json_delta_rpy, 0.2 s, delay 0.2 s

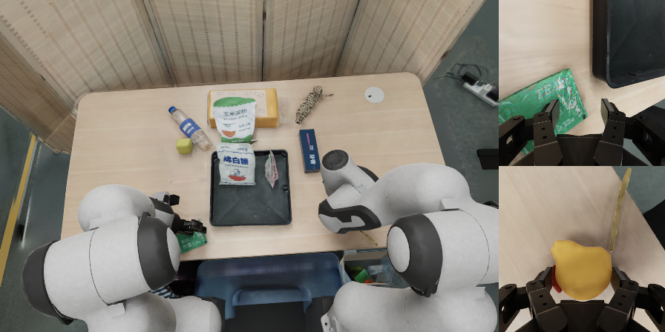R 346 -256 44, -14 -28 -95, -90 44 1, 68. L 273 240 41, -1 -55 -84, 1 -84 55, 50. Camera 34 48 1194, 38 1 -93, 0 -100 -1

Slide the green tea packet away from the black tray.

{"right": {"position": {"x": -0.3, "y": -0.1, "z": -1.4}, "grip": 0.33}, "left": {"position": {"x": 0.1, "y": -0.1, "z": -0.6}, "rotation": {"roll": 0.2, "pitch": 0.1, "yaw": 0.1}, "grip": 0.58}}
